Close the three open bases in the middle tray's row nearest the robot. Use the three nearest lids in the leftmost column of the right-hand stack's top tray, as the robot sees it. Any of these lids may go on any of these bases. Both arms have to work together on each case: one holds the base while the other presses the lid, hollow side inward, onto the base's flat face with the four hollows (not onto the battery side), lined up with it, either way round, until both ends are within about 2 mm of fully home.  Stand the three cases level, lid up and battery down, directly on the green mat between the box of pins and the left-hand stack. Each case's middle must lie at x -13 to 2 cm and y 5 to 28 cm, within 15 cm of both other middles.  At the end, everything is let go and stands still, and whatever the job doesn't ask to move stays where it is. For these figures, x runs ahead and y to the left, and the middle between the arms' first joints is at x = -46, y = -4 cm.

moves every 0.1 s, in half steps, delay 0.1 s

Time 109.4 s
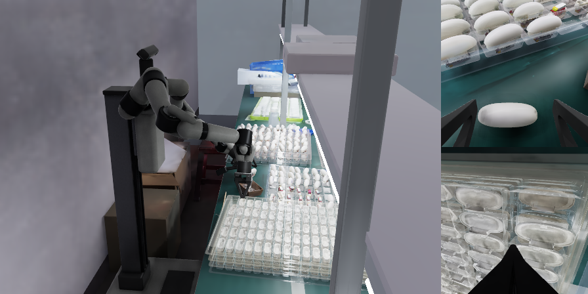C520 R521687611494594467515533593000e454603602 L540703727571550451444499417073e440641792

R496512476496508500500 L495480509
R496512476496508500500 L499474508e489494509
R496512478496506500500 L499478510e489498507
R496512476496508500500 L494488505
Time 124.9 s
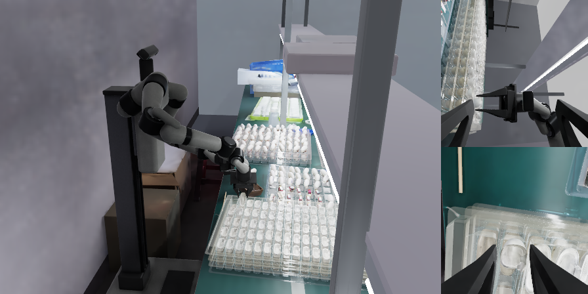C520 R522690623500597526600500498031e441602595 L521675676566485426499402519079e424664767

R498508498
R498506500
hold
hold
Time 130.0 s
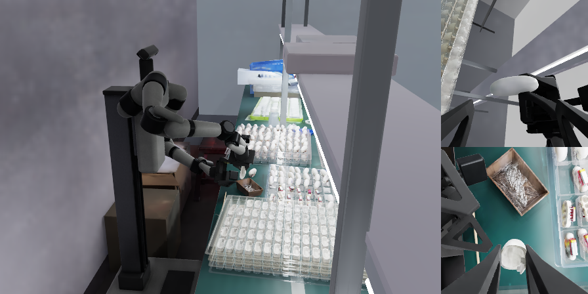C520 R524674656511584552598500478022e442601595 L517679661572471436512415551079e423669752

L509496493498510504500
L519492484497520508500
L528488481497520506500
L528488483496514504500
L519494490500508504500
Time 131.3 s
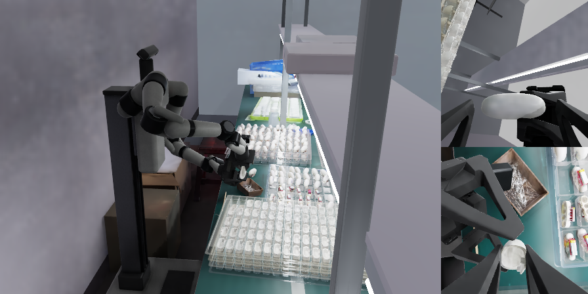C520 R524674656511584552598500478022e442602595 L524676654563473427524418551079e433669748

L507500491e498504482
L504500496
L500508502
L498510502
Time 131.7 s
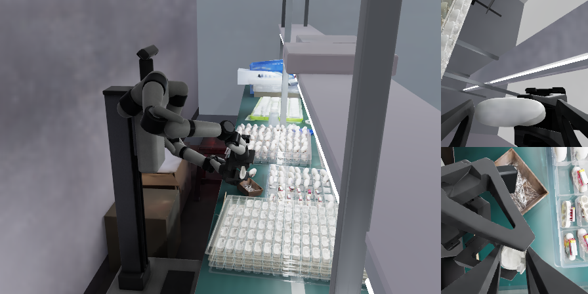C520 R524674656511584552598500478022e442602595 L525674653563472427524418552079e433669746

L498508502
L498506502
L500504502
hold
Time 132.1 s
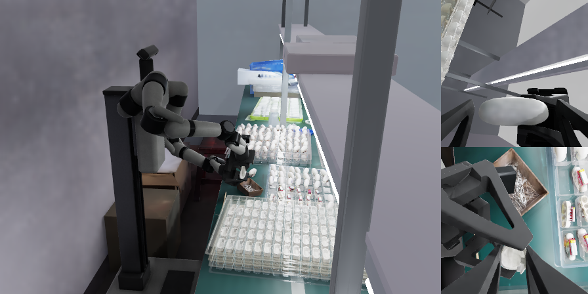C520 R524674656511584552598500478022e442602595 L525675653563473427524418552079e433669746

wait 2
L502506502
L502508504
L502506504
hold
L502500500498500500495
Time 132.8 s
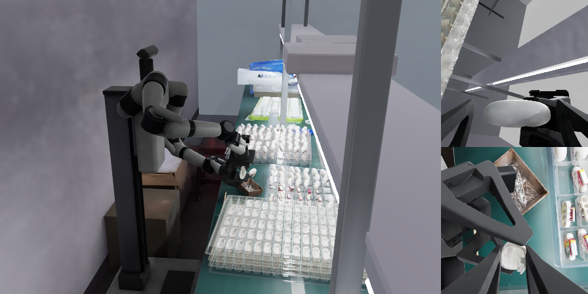C520 R524674656511584552598500478022e442602595 L525677653563474427525418551079e433669746

L502498500498500500495
L502498500498500498491
L502496500498500498491
L502498502498500500491
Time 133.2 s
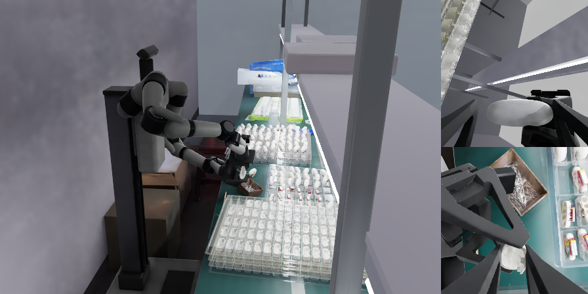C520 R524674656511584552598500478022e442602595 L525677653563474427525418551069e433669746

L502496500500500500491
L500498500500500500491
L498500500500500500491
L498500498500500500491
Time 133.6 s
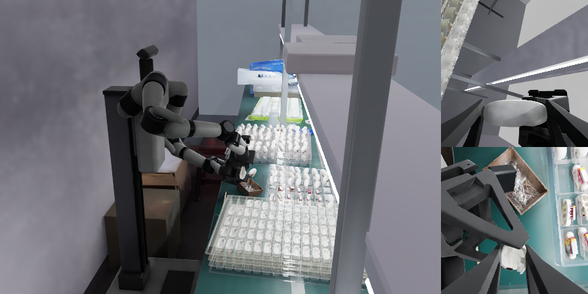C520 R524675656511585552597501478022e442602595 L525677653563473427525418551058e433669746

L500500500500500500495
L500500500500500500495
L500500500500500500495
L500500500500500500506
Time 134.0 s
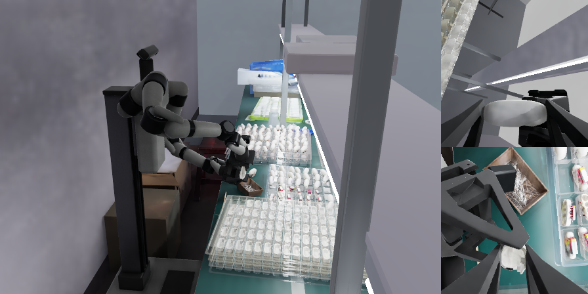C520 R524675656511585552597501478022e442602595 L525677653563473427525418551058e433669746

hold
hold
R500498502500500500524
R500498502500500500524
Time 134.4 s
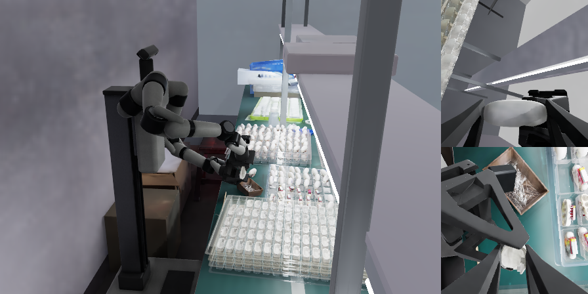C520 R524675656511585552598501478031e442602595 L525677653563473427525418551058e433669746

R500500500500500500515
hold
hold
hold
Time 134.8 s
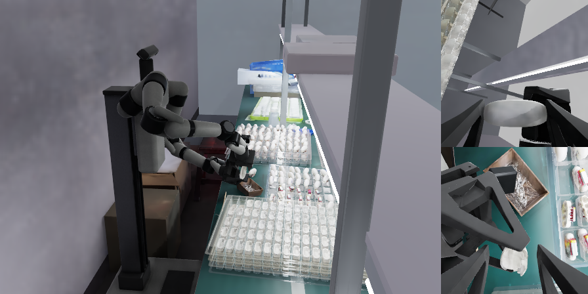C520 R524674656511584552598501478045e442601595 L525677653563473427525418551058e433669747

hold
R497494494
R497486488
R498474482 L495502507
R500462478498500498500 L491504511
R521482492487500495500 L478506526
R541508508477500494500 L470510541502500498500
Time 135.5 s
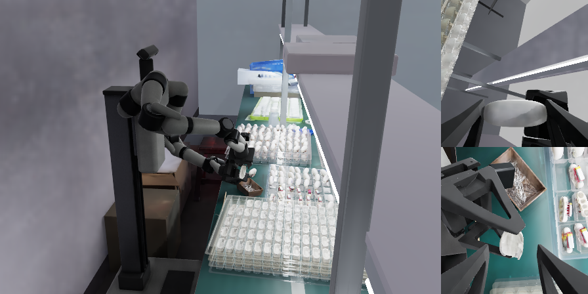C520 R525670653513586549597498477045e443600596 L524677655563473427524417551058e432669749

R551528529475500494495 L472502559503502494500
R548538533476500496495 L478488566505502491500
R539530528481500496491 L488482558503500492500
R539526528481500496491 L485482554503502492500
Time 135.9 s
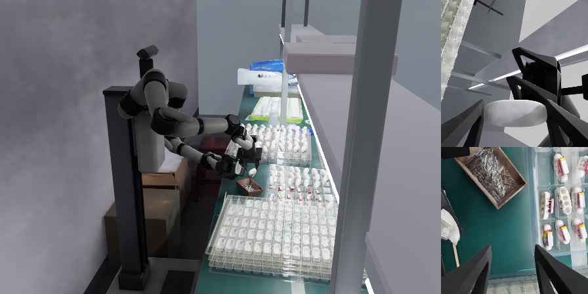C520 R534675657516592536597491478039e451604601 L521675666561472426520415548058e427668757

R546530522477502494491 L484480560505502489500
R545532526477500494491 L486476564507502487500e476486543
R541534526477498494491 L484476560505502489500e476484541
R542538514477500494491 L482478562505502489500
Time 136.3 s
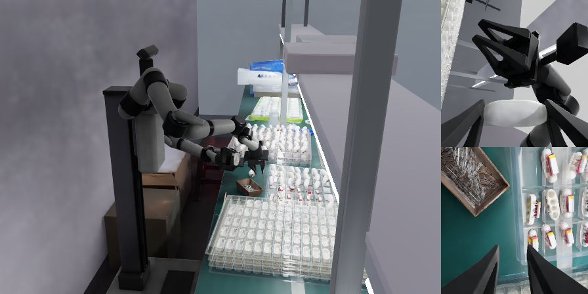C520 R544683661521596519596483479022e462610610 L518669680558470424512411545058e424664767

R539538510478502496491 L484480560507504489500
R537544506477502494491 L485480556507504489500
R535544505479500494493 L485480550505502489500
R528540501481500496495 L486484544503502490500
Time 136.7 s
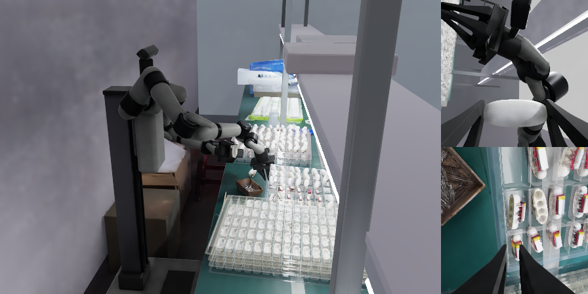C520 R551690662524597505595477481009e468613618 L517665690554469422506409540058e422661775

R516526500488500497495 L488490525501502494500
R510524503494500499500 L493494513503502494500
R510526497494500499500 L495494509503502492500e494502497
R508528495 L497496510503502492500e493504495
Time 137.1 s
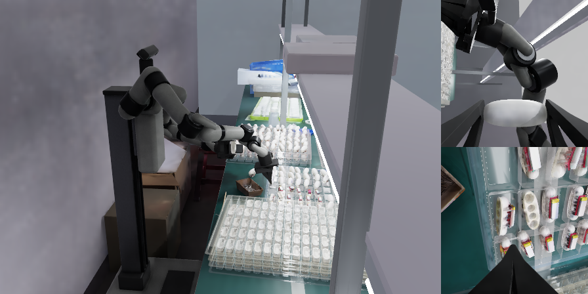C520 R556695662526596498595474482000e472615624 L516663696552468421501407538058e420658778

R504524502496500498500 L497496506501502494500
R504520502 L497496506501500494500
R504516502 L497498506501500494500
R502514498 L496500502
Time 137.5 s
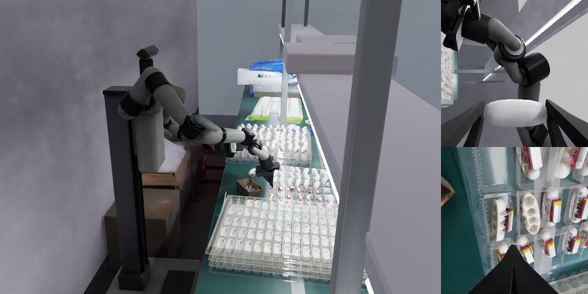C520 R557698662527596495595473483000e473617627 L516662697550467420497407536058e420658778

R502512498 L496500504503502494500
R504512500 L499498506507502489500
R504514500 L499498508507502487500
R502512498 L499498506505502489500
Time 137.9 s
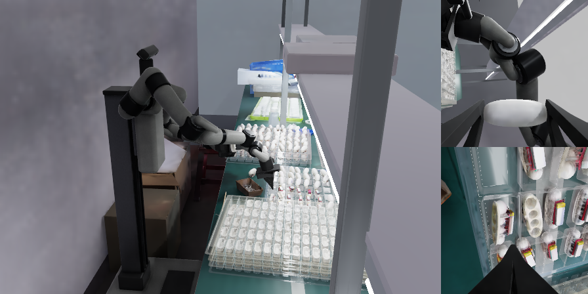C520 R557701661527596495595473483000e473619628 L515662698547466418491406534058e420658779

R500508498 L500498504503502494500
R502504498
Le497504494
Le497504494
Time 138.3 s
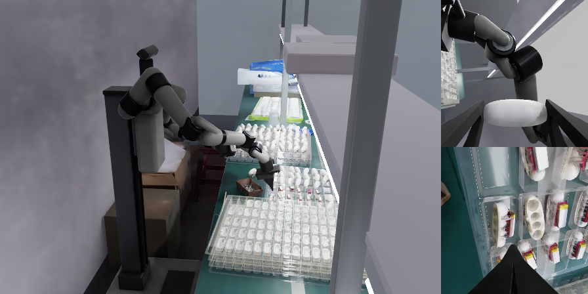C520 R557701661527596495595473483000e473619628 L515661698546466418489406533058e420658779

hold
hold
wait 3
R504514498
R508526497
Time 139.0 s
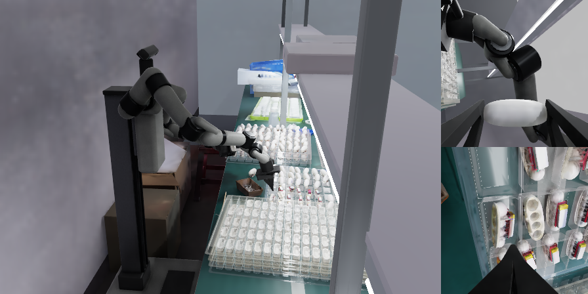C520 R558702661527596495595472483000e473620629 L515661698545466417489406532058e420658779

R506534497
R504532502498500502500
R506526501
R507522505
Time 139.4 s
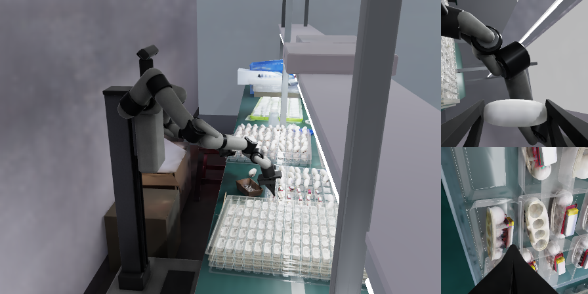C520 R560709660527596494595473483000e474623632 L515661699545466417489406532058e420658779

R504518504
R500518502
R495512507
R489512509
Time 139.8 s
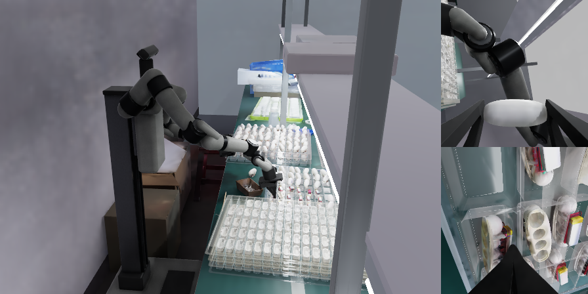C520 R561711660527596494595473483000e474624634 L515661699545466417489406532058e420658779

R483512512
R479512510
R479510510
R481508508
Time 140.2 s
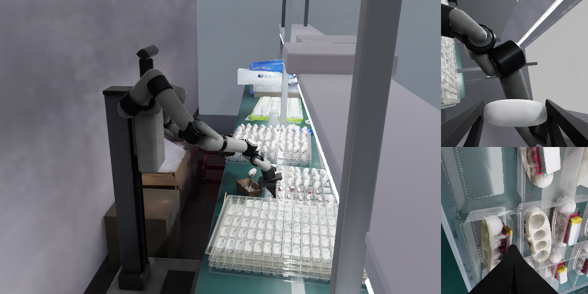C520 R560710661529596493594470483000e474624634 L515661699545466417489406532058e420658779

R484498506
R490488499
R492474499498496504540
R492468497498494502540
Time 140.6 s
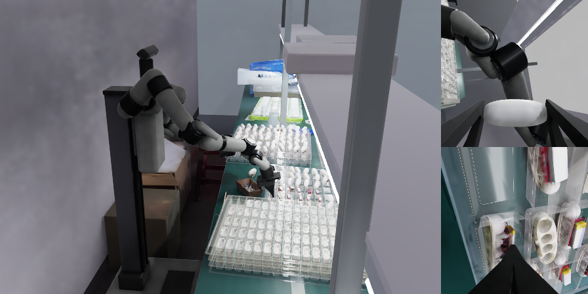C520 R558709662527596494595472484011e474623632 L515661699545466417489406532058e420658779

R496468496494484503535
R491482495490474505515
R489488495488466503505
R491488495488466503500
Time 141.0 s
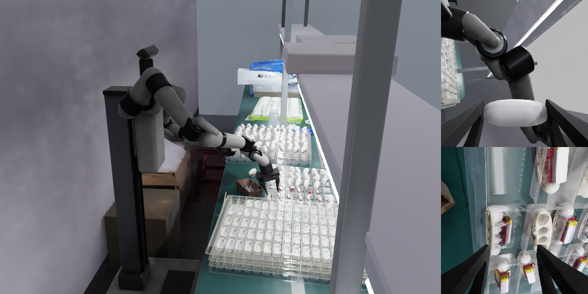C520 R557705663527596495596473501045e473619629 L515661699545466417489406532058e420658779

R493488495488466503500
R493486495488466503500
R491488495488466503500
R491488495488466503500
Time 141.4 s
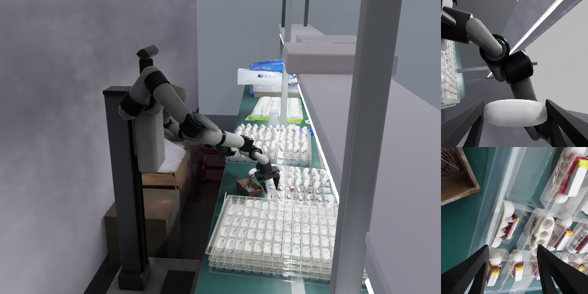C520 R556704663527596495593475527045e473615627 L515661699545466417489406532058e420658779

R491488495488464503500
R491488495488464503500
R493488493486466503500
R491490491486466503500
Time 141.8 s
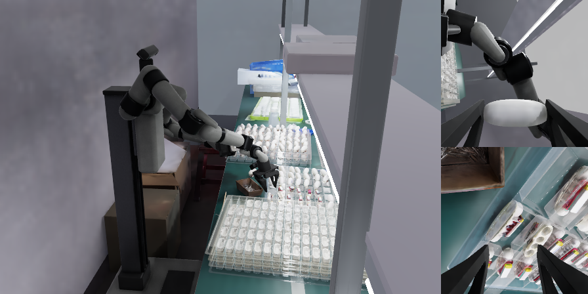C520 R555702665527596496583479552045e473611625 L515661699545466417489406532058e420658779

R493490491486466501500
R493490487486468501500
R495490488488468501500
R495488492488466501500
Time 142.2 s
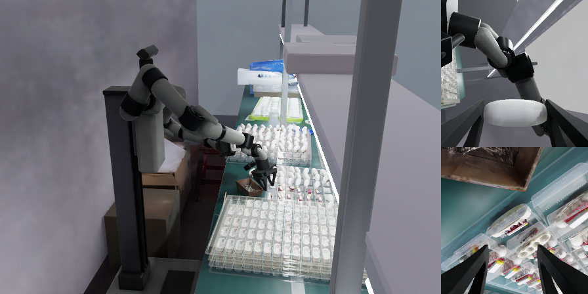C520 R553700665527596496567484572045e473608625 L515661699545466417489406532058e420658779

R495490490488466501500
R495490490488466501500
R497488492488466501500
R498488496488466501500
